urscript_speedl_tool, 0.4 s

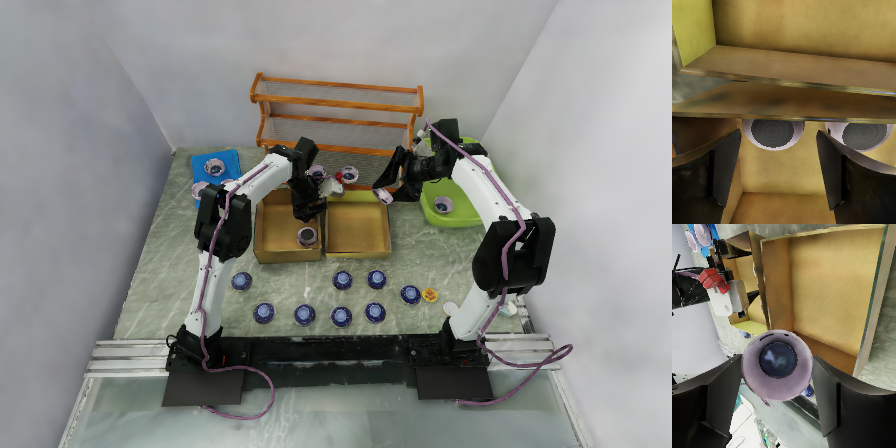R 150 653 517, -64 70 33, 72 69 -7, 64. L -74 804 553, 35 94 5, 10 2 -99, 74. Camera 854, 2 85 53, 100 -2 0

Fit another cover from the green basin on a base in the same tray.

speedl(in_tool([-0.111, -0.103, 0.106, 0.52, -0.35, 0.65]), a=5) # right
rq_move(109) # right
speedl(in_tool([0.058, 0.105, -0.150, 0.16, 1.03, -0.58]), a=5) # left
rq_move(1) # left
